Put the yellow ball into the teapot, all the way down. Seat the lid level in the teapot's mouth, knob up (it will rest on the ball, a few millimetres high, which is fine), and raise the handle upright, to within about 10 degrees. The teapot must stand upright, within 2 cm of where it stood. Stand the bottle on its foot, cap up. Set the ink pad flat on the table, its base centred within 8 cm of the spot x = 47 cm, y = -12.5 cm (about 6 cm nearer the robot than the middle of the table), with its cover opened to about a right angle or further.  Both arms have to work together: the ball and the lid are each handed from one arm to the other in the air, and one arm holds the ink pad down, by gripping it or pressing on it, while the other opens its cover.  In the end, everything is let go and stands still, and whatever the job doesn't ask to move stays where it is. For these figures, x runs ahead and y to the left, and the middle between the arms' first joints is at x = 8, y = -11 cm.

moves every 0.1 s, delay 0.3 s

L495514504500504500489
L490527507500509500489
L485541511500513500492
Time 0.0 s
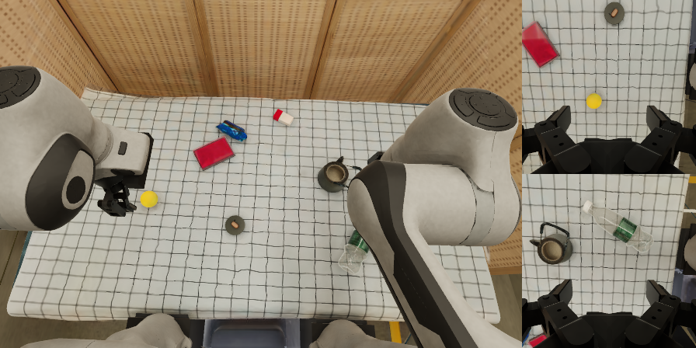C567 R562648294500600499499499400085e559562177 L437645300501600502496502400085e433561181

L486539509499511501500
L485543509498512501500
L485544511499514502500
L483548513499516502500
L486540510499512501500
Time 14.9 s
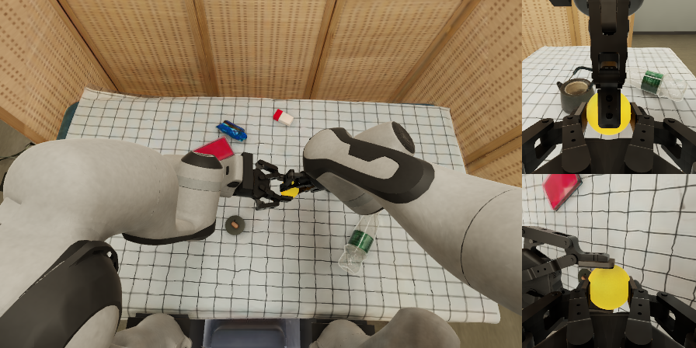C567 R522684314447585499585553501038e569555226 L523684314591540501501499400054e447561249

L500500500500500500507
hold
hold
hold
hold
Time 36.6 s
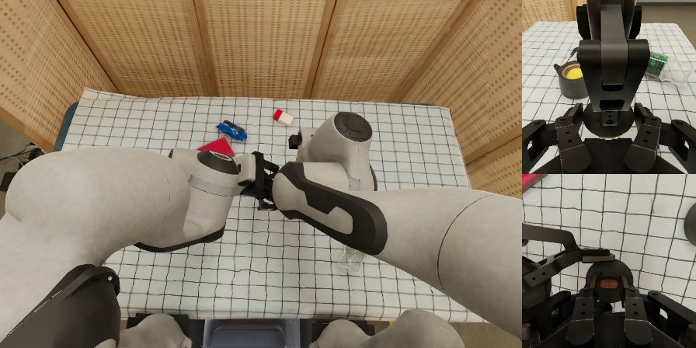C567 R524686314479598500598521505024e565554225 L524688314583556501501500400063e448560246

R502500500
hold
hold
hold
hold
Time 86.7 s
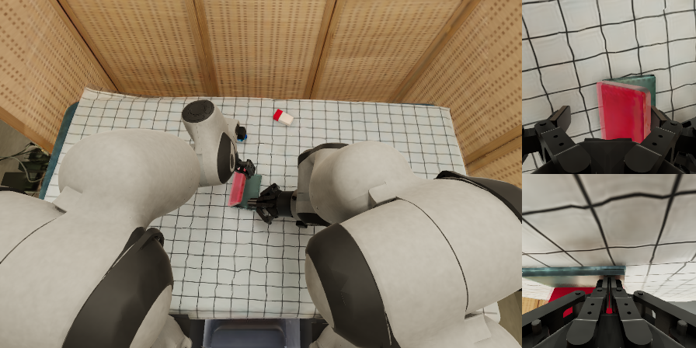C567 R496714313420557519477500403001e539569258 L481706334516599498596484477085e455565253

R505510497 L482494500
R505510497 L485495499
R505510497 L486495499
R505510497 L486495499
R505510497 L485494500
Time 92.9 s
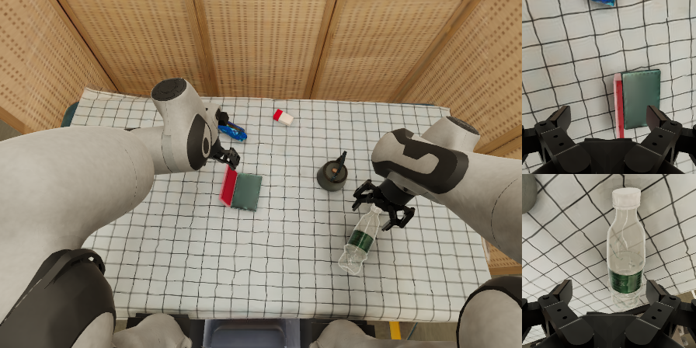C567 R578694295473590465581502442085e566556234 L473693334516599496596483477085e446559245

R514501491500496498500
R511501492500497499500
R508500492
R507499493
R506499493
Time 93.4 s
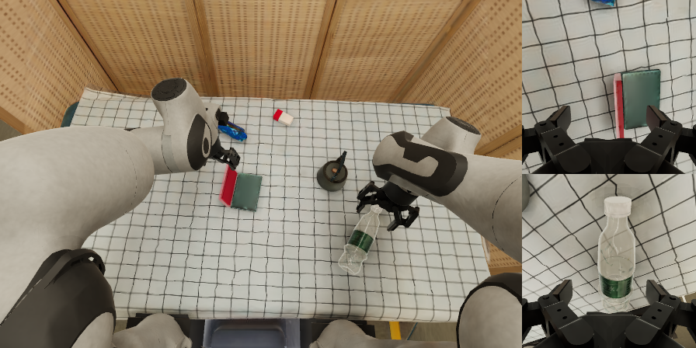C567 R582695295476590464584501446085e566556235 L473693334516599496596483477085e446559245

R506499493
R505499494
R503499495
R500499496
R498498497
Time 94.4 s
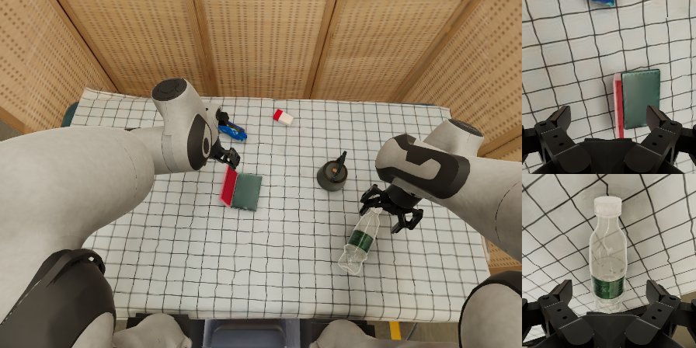C567 R584695293477590464585500447085e566556234 L474693334516599496596483477085e446559245

hold
hold
hold
hold
R497514497
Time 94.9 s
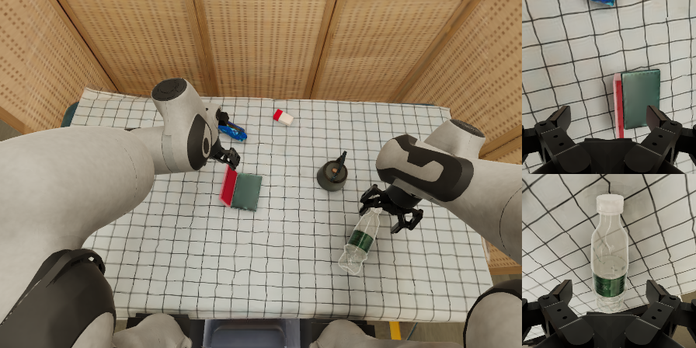C567 R583695293477590464585501447085e566556233 L474693334516599496596483477085e446559245

R495526493500501499500
R495526493
R493529492
R492529494
R493523498
R494522498
R495520498
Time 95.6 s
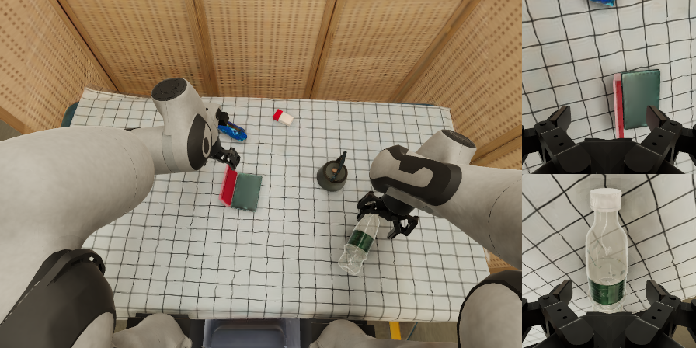C567 R582701289478591465584499446085e566557236 L474693334516599496596483477085e446559245

R495520498
R495516499
R496515500
R496514501
R496514501
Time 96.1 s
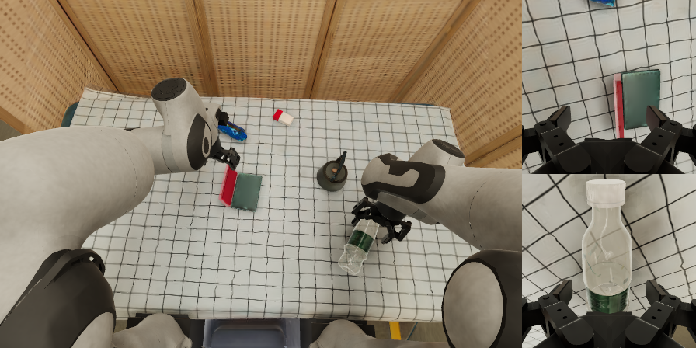C567 R581707287478591465584499446085e565558240 L473693334516599496596483477085e446559245

R496515500
R496515499
R497513500
R497510501
R498508502
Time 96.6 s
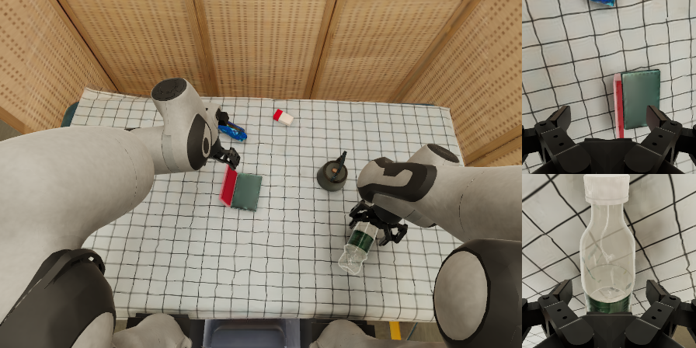C567 R580710286478591465584499446085e564558242 L473693334516599496596483477085e446559245

R498507503
R498506503
R498506503
R499506502
R500504502
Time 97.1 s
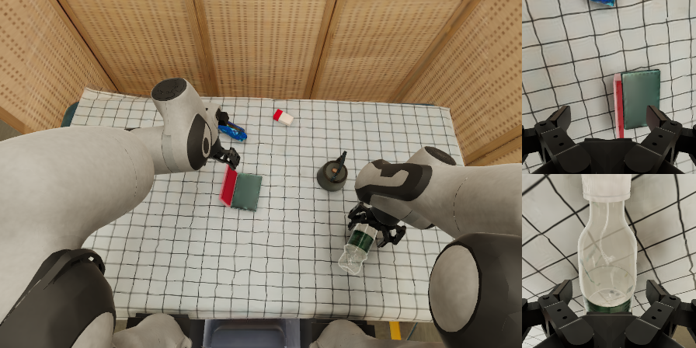C567 R579711286478591465584500446085e564559244 L473693334516599496596483477085e446559245

R501502503
R501500503
R501499503
R500499502
hold
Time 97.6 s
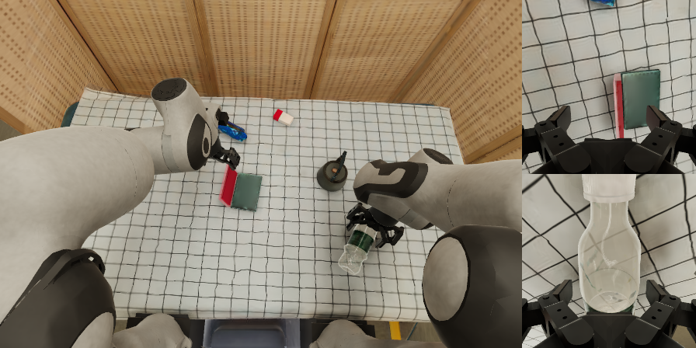C567 R579713286477591464584500446085e563560245 L473693334516599496596483477085e446559245

hold
hold
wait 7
R500499499499501500460
R500499500500501500460
R500499500500501500460
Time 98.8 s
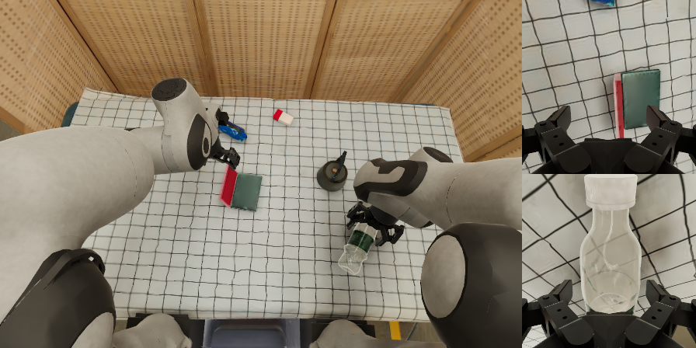C567 R579713287477591465584500446085e563560246 L473693334516599496596483477085e446559245

R500499500500501500460
R500499500500501500460
R501499500500500500460
R500500500500500500460
R500500500500500500460
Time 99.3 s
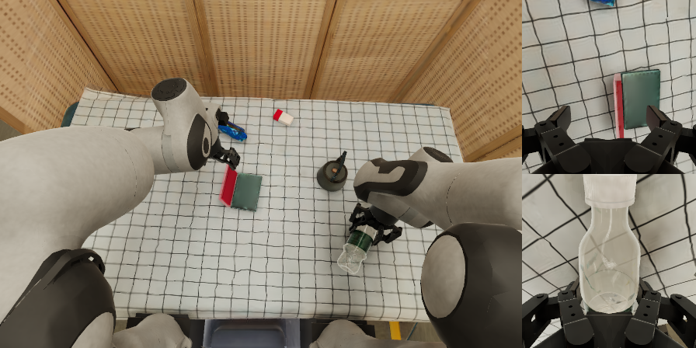C567 R579713287477591464584500446056e563560246 L473693334516599496596483477085e446559245

R500500500500500500460
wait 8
R503480503502501497490
R505461505504502494490
R510456510509505488490
R511456513513508484490
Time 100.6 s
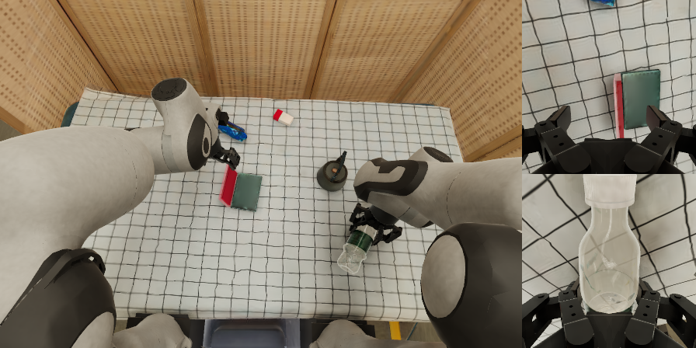C567 R579713287477591464584500446056e564559243 L473693334516599496596483477085e446559245

R510463512516509482490
R510470510518510480490
R510476510518510480490
R511478510518510479490
R511479512518510479490
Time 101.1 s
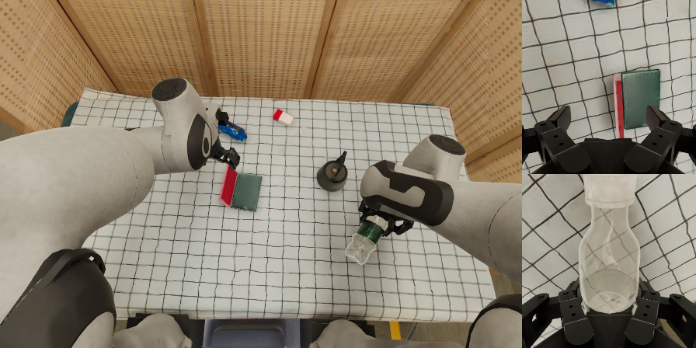C567 R585700293494597476579490439056e566555228 L473693334516599496596483477085e446559245

R512480513519509479490
R512481514519509480490
R513482513519509480490
R513483513518509480490
R513484514518509480490
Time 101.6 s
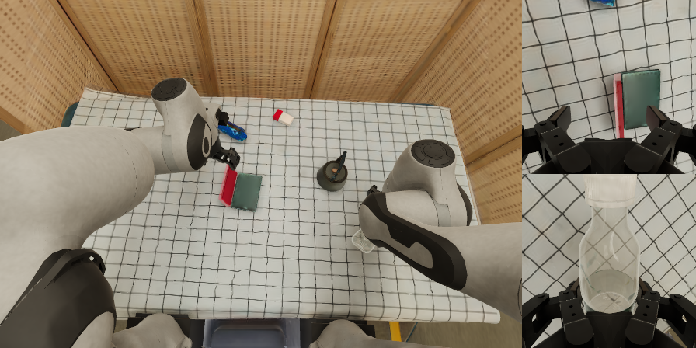C567 R591692298520598493566482427056e566554216 L473693334516599496596483477085e446559245

R512486515518509480490
R512487515518509480490
R512489516518509480490
R514491515517509480490
R515494516517509479490
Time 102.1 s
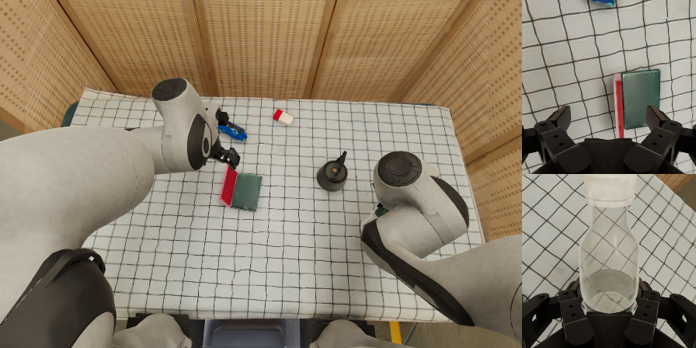C567 R597687304546589508552481416056e563553213 L473693334516599496596483477085e446559245

R516496519516509479490
R516499521516509479490
R515502522516509480490
R515505523516509480490
R514508524516508479490
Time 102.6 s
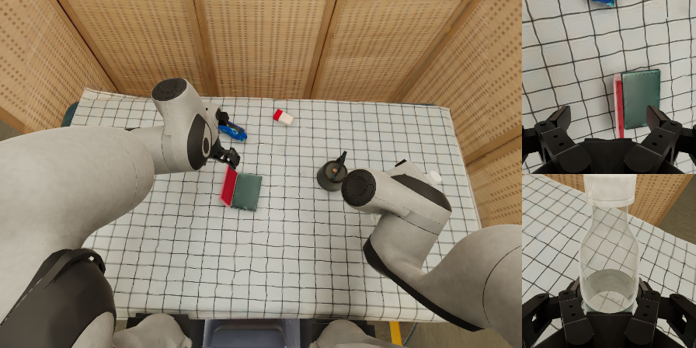C567 R603683307569570517536487408056e560553218 L473693334516599496596483477085e446559245

R511513523514507482490
R508517522512505485490
R504516518508502490490
R502516515505500494490
R500514512503499497490
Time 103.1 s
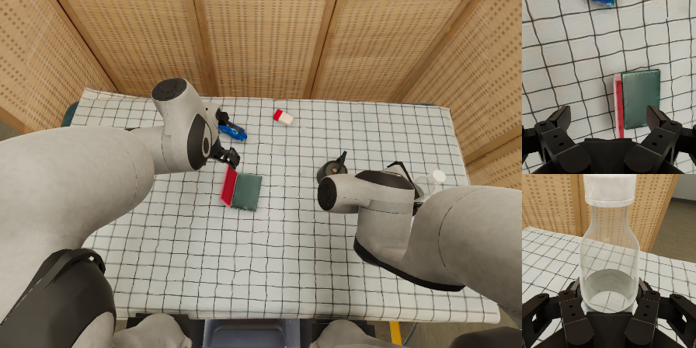C567 R609683312586547518522496402056e560556232 L473693334516599496596483477085e446559245

R499509510502499498490
R498508509502498499490
R498507508502498499490
R497507507502498499490
R497507506502497499490
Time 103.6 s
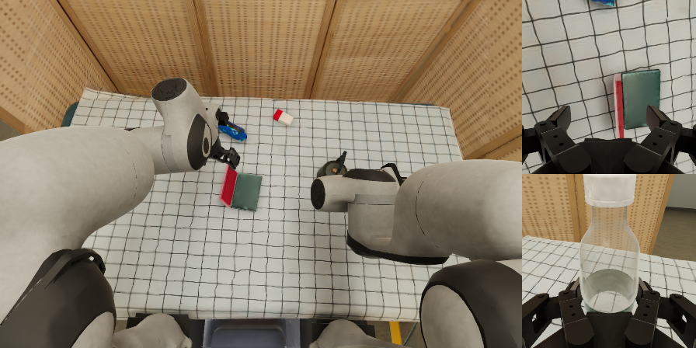C567 R610688314589543516519498402056e561558242 L473693334516599496596483477085e446559245

R497507506502497499490
R498506507502497499490
R498506506501498499490
R498506507
R498505507
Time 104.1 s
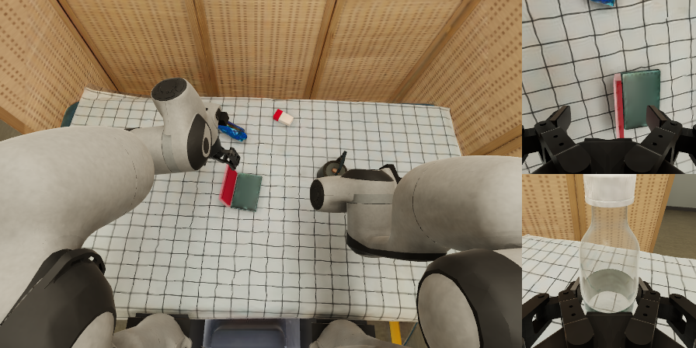C567 R610690314589543517519499402056e561559244 L473693334516599496596483477085e446559245

R498504506502498499490
R498503506502498499490
R498502506502497499490
R498502505
R498501503
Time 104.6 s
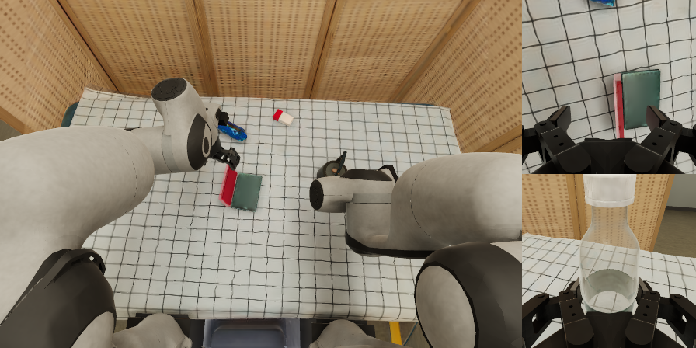C567 R610691314589543517519499402056e561560246 L473693334516599496596483477085e446559245

hold
hold
hold
hold
hold
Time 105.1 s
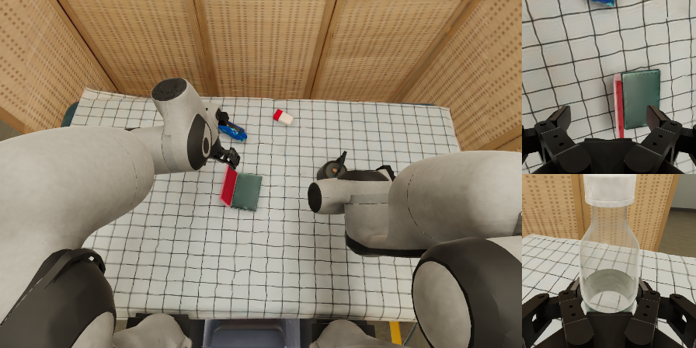C567 R609691316589542520522500402056e561560247 L473693334516599496596483477085e446559245

R501500500500500500529
R500499500500500500529
R500499500500500500529
R500499500500500500522
R500500500500500500513
R500500499500500500505
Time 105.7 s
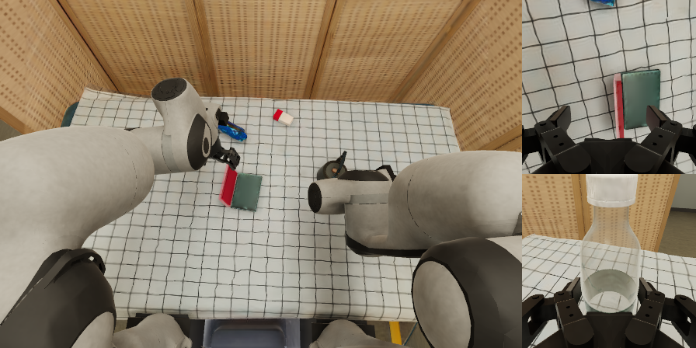C567 R609691316589542520522500402071e561560247 L473693334516599496596483477085e446559245

R489495497
R479490495
R469485492
R465481489
R472482488
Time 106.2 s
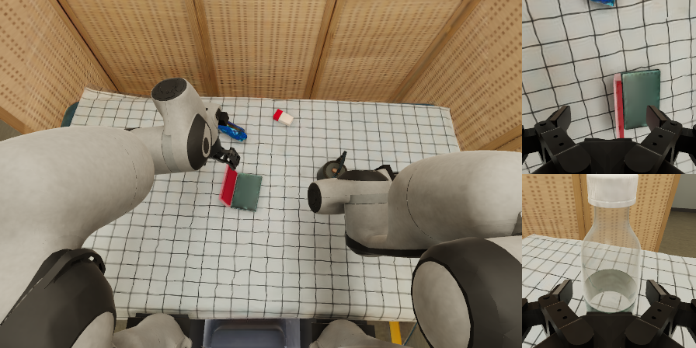C567 R608691316589542520522500403085e560560246 L473693334516599496596483477085e446559245

R475476487
R478472485
R480469486
R482468486
R488475487
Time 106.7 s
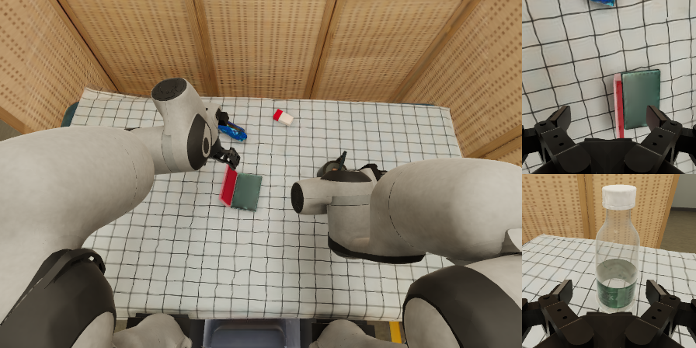C567 R597686316589541521522502403085e557558242 L473693334516599496596483477085e446559245

R494484488
R498491488
R500495489497501500500
R500497489497501500500
R500497490
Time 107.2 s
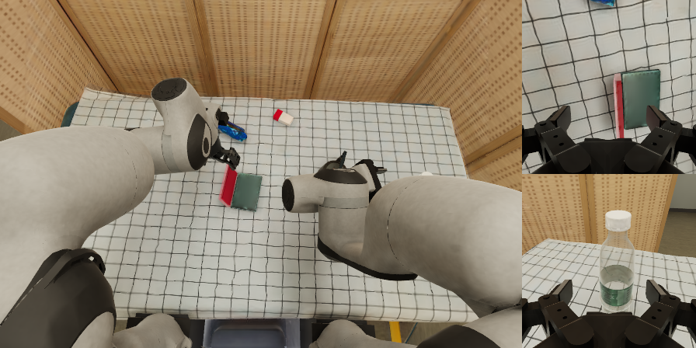C567 R592679315589541522523502403085e555556234 L473693334516599496596483477085e446559245

R499496492
R500496495
R500497497
hold
hold
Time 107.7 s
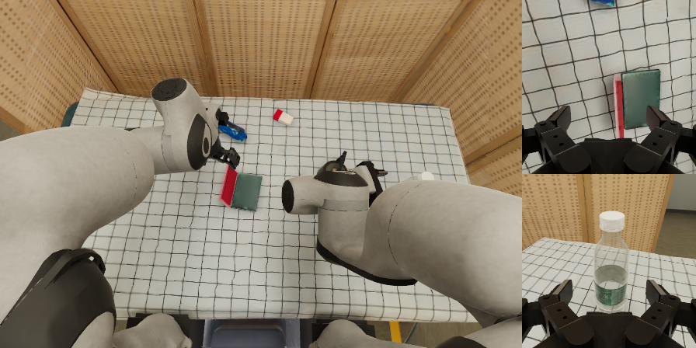C567 R592678312589541520522500402085e555555232 L473693334516599496596483477085e446559245

R502502501
R501502501
R501502501
R500502502
R499502502
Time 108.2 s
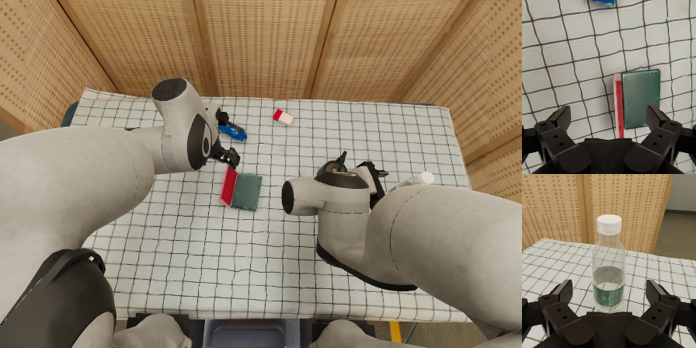C567 R592678312589541520522500402085e555555231 L473693334516599496596483477085e446559245

R499502502
R499502502
R500502502
R500502502
R500502502
R500502502
R500502502
R500501502
R500501502
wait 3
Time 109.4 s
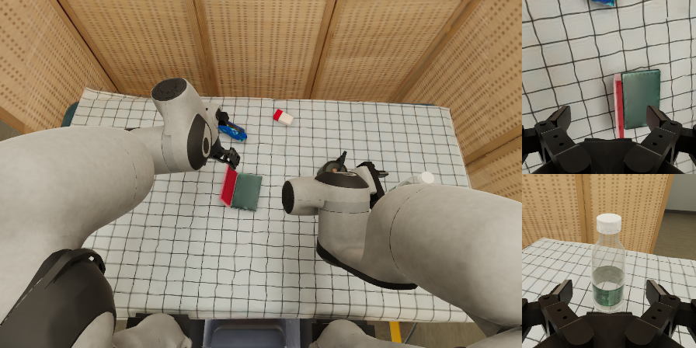C567 R592678312589542519522499402085e555555231 L473693334516599496596483477085e446559245

hold
hold
hold
hold
hold
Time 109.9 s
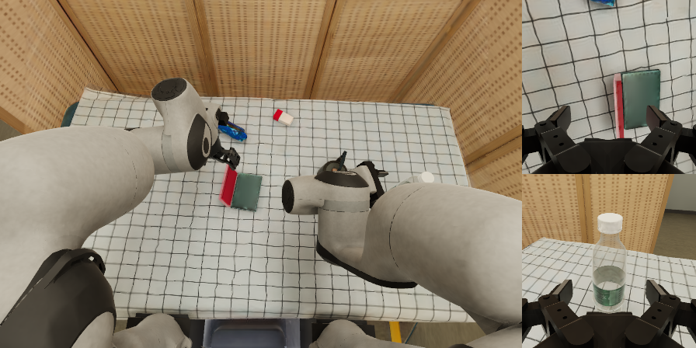C567 R592678312589542519522499402085e555555232 L473693334516599496596483477085e446559245

hold
hold
hold
hold
hold
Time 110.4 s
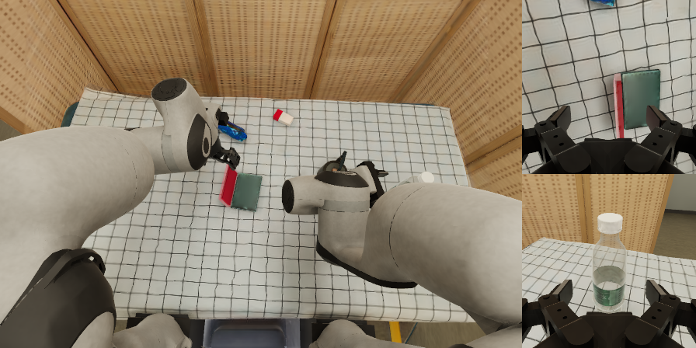C567 R592678312589542519522499402085e555555232 L473693334516599496596483477085e446559245

hold
hold
hold
hold
hold
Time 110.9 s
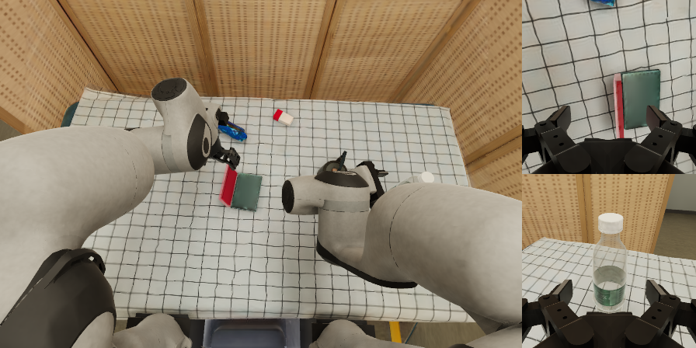C567 R592678312589542520522499402085e555555232 L473693334516599496596483477085e446559245

done
